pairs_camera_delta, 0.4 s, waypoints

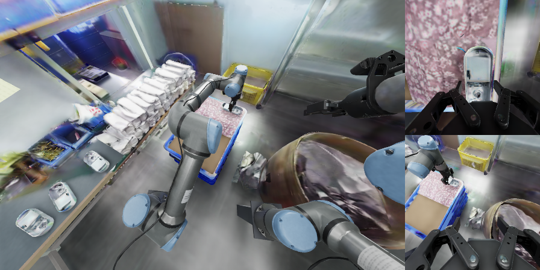R 416 -76 407, 10 3 99, 99 6 -10, 87. L 245 -223 923, 6 50 87, 50 -77 40, 78. Camera 761, -7 -49 -87

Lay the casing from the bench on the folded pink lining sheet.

R: position x=+0 y=+0 z=+0 rotation rx=+0.0 ry=+0.0 rz=+0.1 grip=+1 | L: position x=-29 y=-5 z=-62 rotation rx=+0.0 ry=-0.8 rz=-1.5 grip=+9
